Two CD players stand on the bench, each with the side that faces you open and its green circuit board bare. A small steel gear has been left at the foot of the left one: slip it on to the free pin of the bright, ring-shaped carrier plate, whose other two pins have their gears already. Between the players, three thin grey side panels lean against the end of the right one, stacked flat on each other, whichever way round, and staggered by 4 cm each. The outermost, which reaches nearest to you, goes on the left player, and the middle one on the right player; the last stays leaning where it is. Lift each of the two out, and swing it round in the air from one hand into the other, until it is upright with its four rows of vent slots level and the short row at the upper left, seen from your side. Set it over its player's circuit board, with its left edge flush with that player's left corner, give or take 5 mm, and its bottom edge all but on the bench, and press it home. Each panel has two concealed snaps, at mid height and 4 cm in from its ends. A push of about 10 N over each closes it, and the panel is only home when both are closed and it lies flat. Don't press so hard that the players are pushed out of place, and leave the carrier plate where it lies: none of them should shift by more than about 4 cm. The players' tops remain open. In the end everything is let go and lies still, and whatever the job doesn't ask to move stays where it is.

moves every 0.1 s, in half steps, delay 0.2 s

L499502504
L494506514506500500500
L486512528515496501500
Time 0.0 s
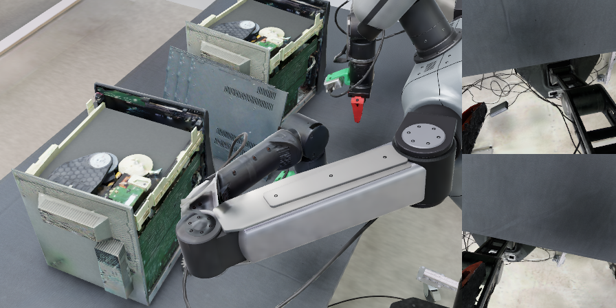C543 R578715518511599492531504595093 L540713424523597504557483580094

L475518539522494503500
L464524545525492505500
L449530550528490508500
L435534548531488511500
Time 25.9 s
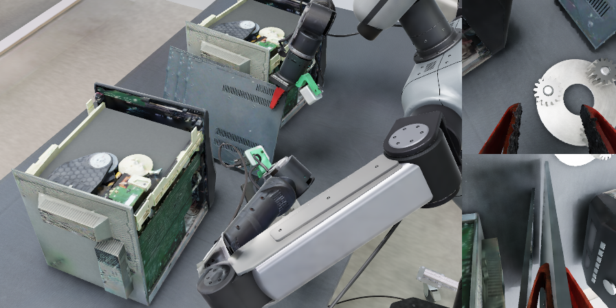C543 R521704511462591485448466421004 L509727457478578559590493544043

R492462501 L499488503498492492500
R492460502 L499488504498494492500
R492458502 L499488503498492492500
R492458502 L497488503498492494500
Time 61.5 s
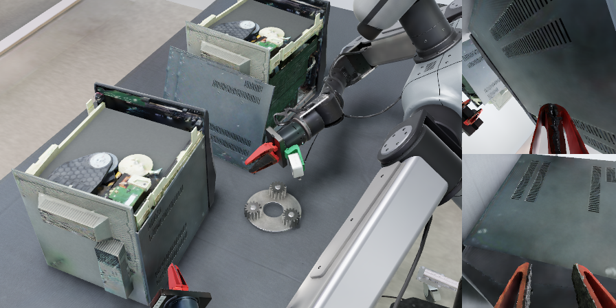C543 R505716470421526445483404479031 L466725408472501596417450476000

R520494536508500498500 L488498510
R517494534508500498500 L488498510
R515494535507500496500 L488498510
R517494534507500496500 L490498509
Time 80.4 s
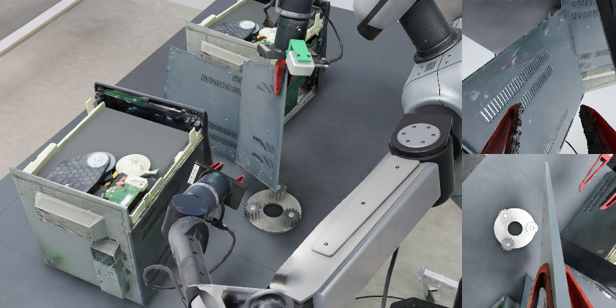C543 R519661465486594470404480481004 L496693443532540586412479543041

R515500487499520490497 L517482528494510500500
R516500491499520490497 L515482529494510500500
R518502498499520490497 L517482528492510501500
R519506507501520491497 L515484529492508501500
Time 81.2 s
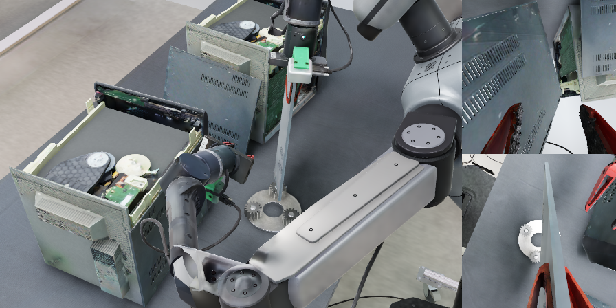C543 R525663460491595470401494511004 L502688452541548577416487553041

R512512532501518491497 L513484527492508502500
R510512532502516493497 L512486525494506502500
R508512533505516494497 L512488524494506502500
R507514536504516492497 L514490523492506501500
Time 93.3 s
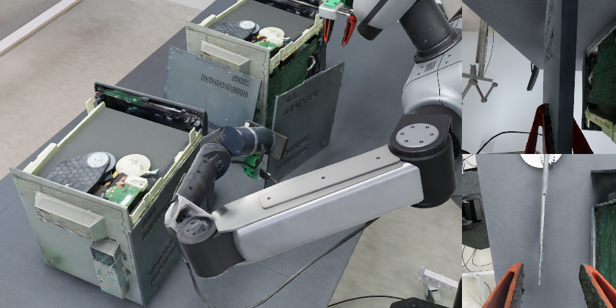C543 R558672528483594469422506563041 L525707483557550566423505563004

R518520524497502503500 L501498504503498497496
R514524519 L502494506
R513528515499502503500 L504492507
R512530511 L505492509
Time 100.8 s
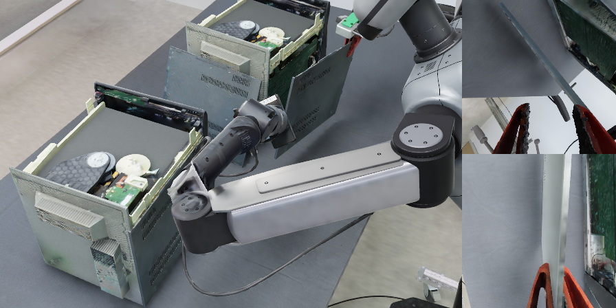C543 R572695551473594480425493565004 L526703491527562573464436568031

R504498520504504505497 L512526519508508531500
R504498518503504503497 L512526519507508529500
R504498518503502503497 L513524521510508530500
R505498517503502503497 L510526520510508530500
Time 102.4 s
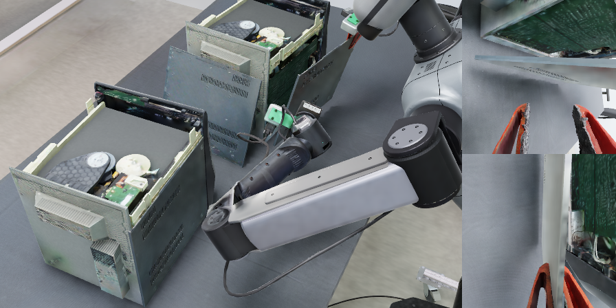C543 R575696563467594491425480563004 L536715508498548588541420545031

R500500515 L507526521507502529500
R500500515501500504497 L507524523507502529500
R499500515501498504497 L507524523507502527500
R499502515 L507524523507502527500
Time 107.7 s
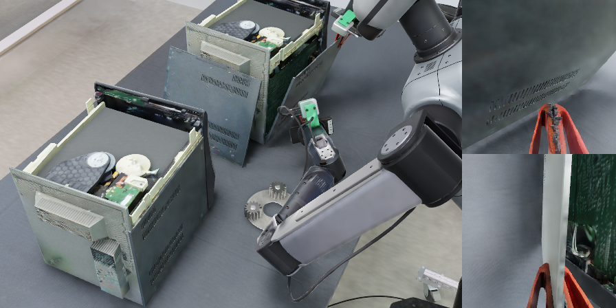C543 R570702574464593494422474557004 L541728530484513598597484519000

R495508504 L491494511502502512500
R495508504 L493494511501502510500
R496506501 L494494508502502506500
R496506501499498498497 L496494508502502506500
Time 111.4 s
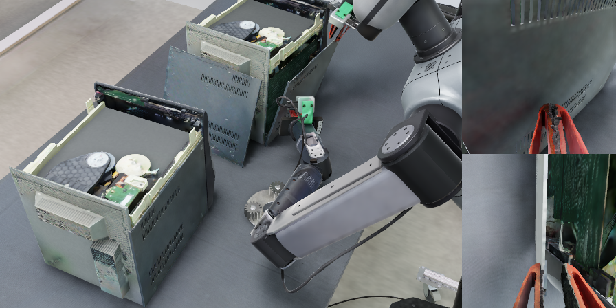C543 R567697577464593494422473556016 L535727535484508598599508515000

R524470503
R521478502
R521480502 L495500504
R523480501 L490500507
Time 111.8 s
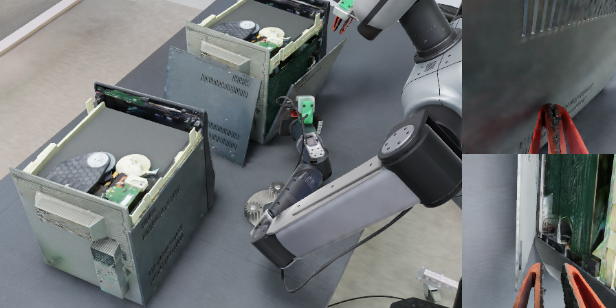C543 R569692577464593494422473556016 L535727535484508598599508515000

R529480497504504499500 L483496512
R534482494508504499500 L480496515
R531490492506504498500 L485496513
R527506492509504501500 L485498511
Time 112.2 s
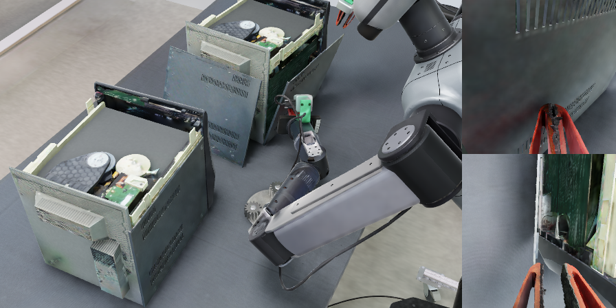C543 R571688577463593496422472556016 L533726536485507599599509515000

R526518490513506502500 L485498513
R527522487511506501500 L483498514
R525526488508504499500 L483498512
R522528489506504500500 L482500510500498500500
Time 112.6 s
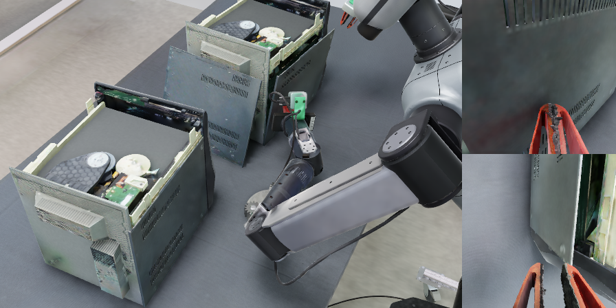C543 R574687576459591504425464555016 L530726538484507598598509515000

R522524489 L483502507
R521520493501504496500 L477502505499494503500
R518516496 L475502502497494503500
R515514495501502496500 L471502501497494505500
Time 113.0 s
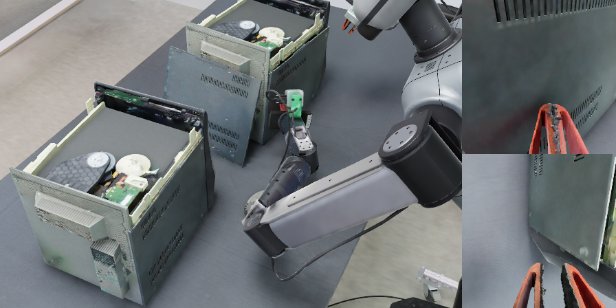C543 R575690574457590509426460554016 L528726540485507599599508514000

R515514495 L468502500499492504500
R516512497501502497500 L469502501499492504500
R516512497 L466504500497492505500
R516512497 L464504499497492505500
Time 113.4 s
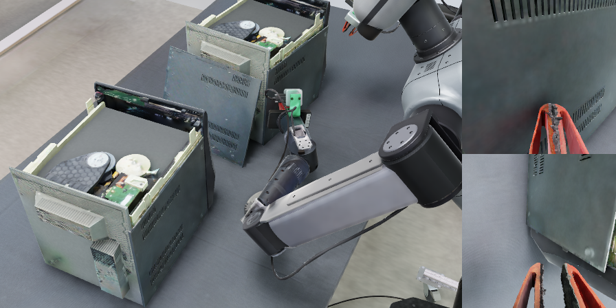C543 R575691574457590510427459554016 L528725540484507599599509515000

R516512497501504496500 L464504499497492505500
R516510497 L460502500498492507500
R516510497 L458504499498490507500
R515508500 L456504499498490507500
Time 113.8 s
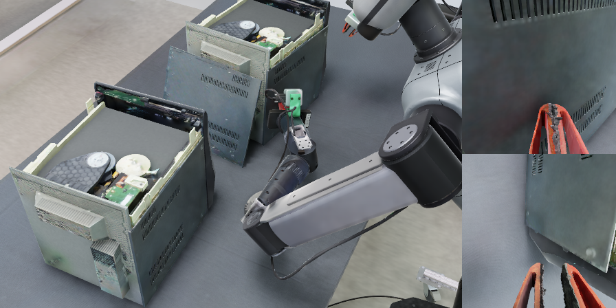C543 R575692574456589511428457554016 L527725540484507598598509515000

R514508498 L453504498498490507500
R512506498 L451504499496488508500
R508506499 L449504499496488508500
R504504501 L447504498498488507500
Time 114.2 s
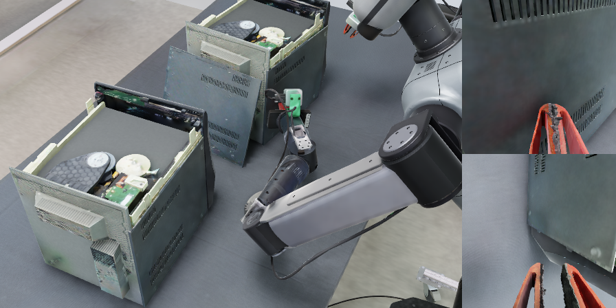C543 R576693573456589511428458554016 L527725540485507599598509515000

L445504499498488507500
L445504499496488508500
R500502500 L442504497496486508500
L441504498496486508500
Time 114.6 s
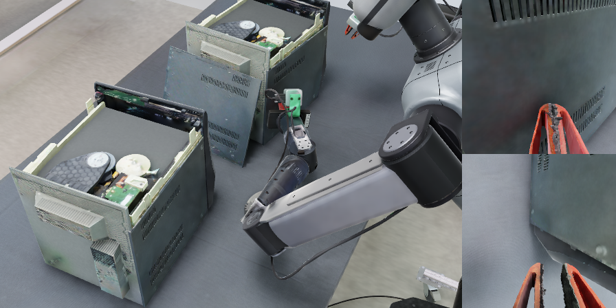C543 R577693573457590511427459555016 L527725540485507599599509515000

R499502498 L439504498496486508500
L436504497497486509500
L434504498497486509500
L434506498495484510500
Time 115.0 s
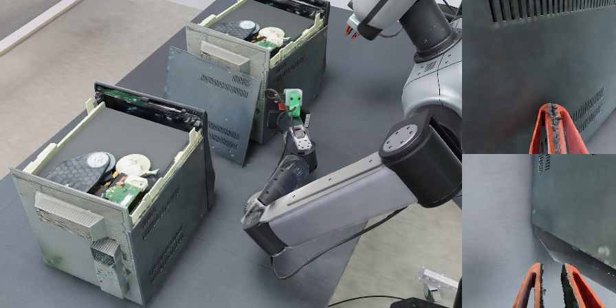C543 R577694573458590511427459555016 L527725540485507599599509515000

L434506498495484510500
L434504498496484508500
L434504498496484508500
L434504498497484509500
L434504498497484509500
L434504498497484509500
L434504498495484510500
L434506498495484510500
R498510501505502503484 L447504498496488508500
R494522500509502503484 L459502496497490505500
R492530496508500504495 L470502497499492503500
R492532494507500502500 L480502498499494503500
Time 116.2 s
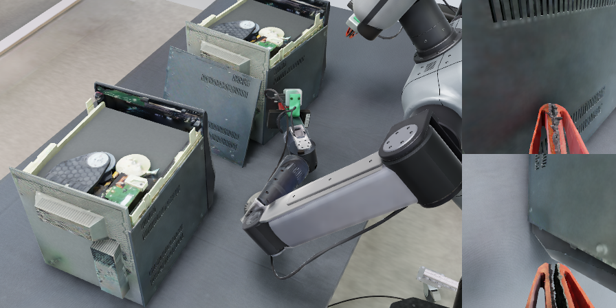C543 R577694574457589514428457555005 L527725540485507599599509515000

R494532494507500502500 L491500497499496503500
R491532492507498502500 L501500497500498500500
R491534492505500503500 L512500492
R491534492506500505500 L521502487
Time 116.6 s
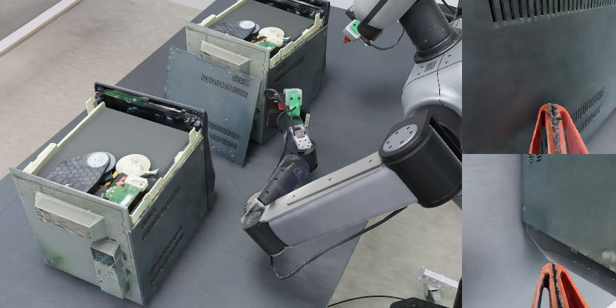C543 R575699574454586521432450553000 L527725540484507598598509515000

R491536490508498504500 L527502485499500498500
R495534491506498500500 L529506485
R493534490504498501500 L523504480
R489534493505500503500 L522504476
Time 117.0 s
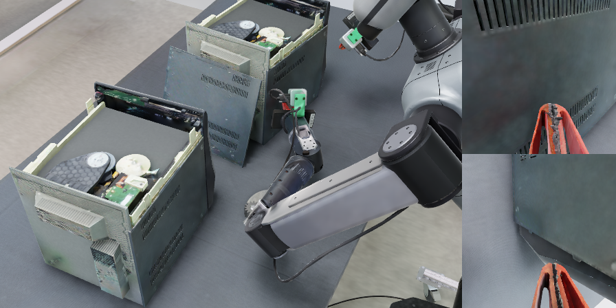C543 R573704575450583527435444551000 L530724539484507598598509516000

R492536494506500505500 L521506474
R493534492505498503500 L521506474
R493536492505498503500 L516502472
R492534494507500502500 L513500469
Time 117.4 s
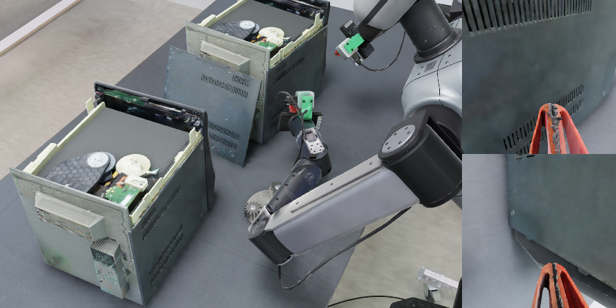C543 R571709575447579532438439548000 L535724535484507598598509516000

R492536494507500502500 L509498468
R490534495505500503500 L507500470
R491536497505500503500 L503498470498498501500
R487534500506500505500 L499496469
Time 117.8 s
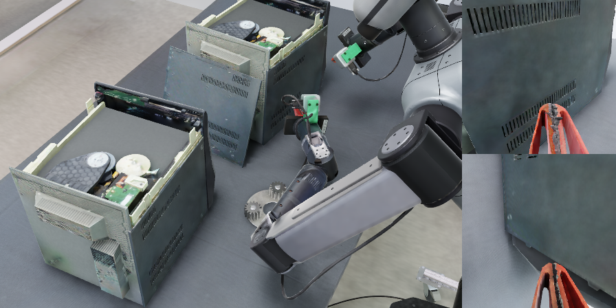C543 R569714574444575536440434545000 L537722530484506598598509515000

R487534500506500505500 L496494468498496501500
R487534500505500503500 L496496468
R486530502505500503500 L496496468
R483524505 L492494469
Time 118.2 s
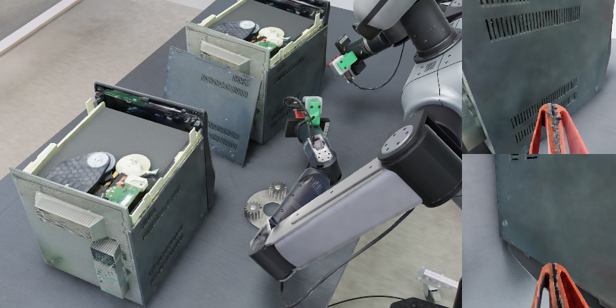C543 R566719575441570540443429542000 L537720525482506598598511517000

R480522509503500503500 L490494468498496501500
R478518509506502505500 L491494471
R479514507 L491492471
R479508507 L489494472498498501500
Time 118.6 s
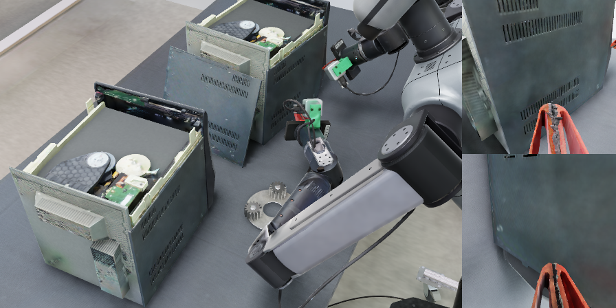C543 R563722577440567543446426540000 L536718520481507598598511518000

R479504513 L489494472
R477500514 L490494476498498501500
R480498510 L493496479
R482496510 L492498482498498501500
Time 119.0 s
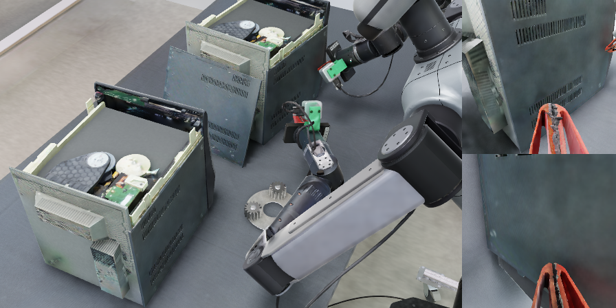C543 R560724578440567544446426540000 L534716516480507598598511519000

R482494510501498502500 L492496482
R482492510503500503500 L493496483498498501500
R483490512 L493496483
R479490513 L493496485
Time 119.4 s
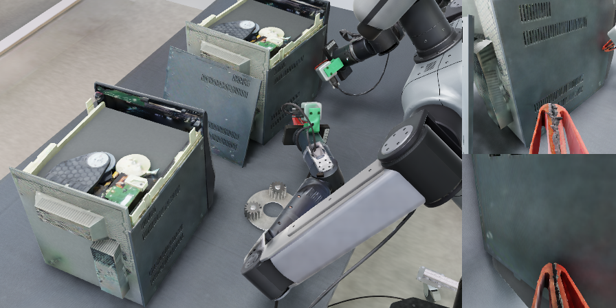C543 R559724580440567543446426540000 L533715512479507598597512520000

R477490514504500505500 L494496487498498501500
R478490515506500505500 L493498490
R481488512506498505500 L494498489
R480488515504498505500 L494498489
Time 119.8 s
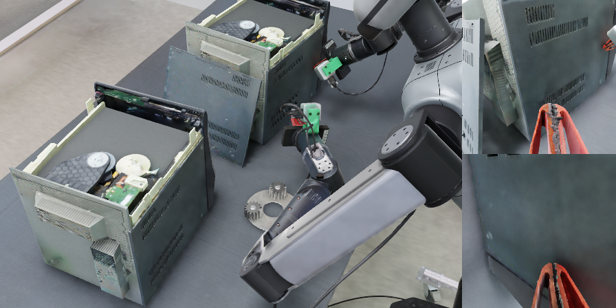C543 R558724581440567544446426540000 L532714510479508597597512520000

R478488515504500505500 L495498491
R476486516506500506500 L496498493
R476484518506500506500 L498498492
R474484519506500506500 L496500493499498503500
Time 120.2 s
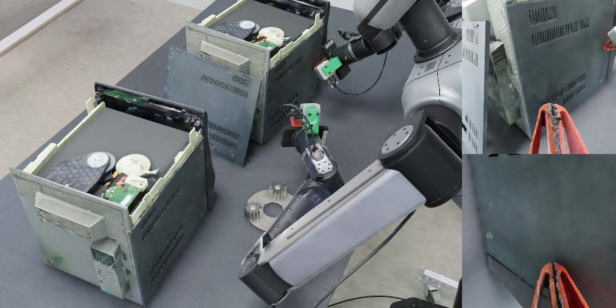C543 R558724581440567543446426540000 L532713509479508597597512520000

R473482519507500508500 L496500493
R473482521509500508500 L498500492
R471482522509498508500 L498500492
R469480522509500508500 L498500492
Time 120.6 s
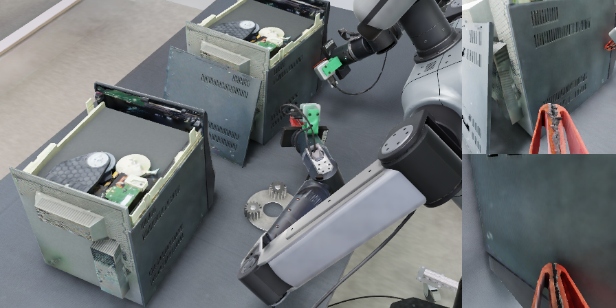C543 R558724581440568543446426540000 L531713508478508597597513521000

R470480524509500508500 L498500492
R468478525509500510500 L498500492
R466478525509500510500 L496500493
R466476525509500510500 L496500493
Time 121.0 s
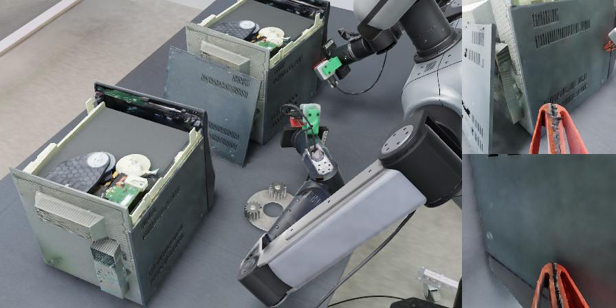C543 R558724581441568543446426540000 L531712507478508597597513521000

R465476528510500512500 L496498493
R465476528510500512500 L496498495
R467476527511498509500 L499500496
R466474525509498510500 L499502496
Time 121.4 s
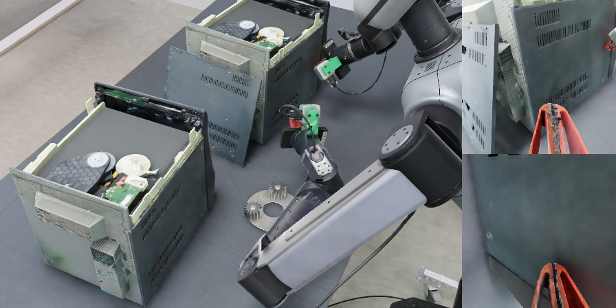C543 R557724581440568543446426540000 L531712506478508597597513521000

R468474525509500510500
R468476525509500510500
R467476523509500510500
R468474525509500510500
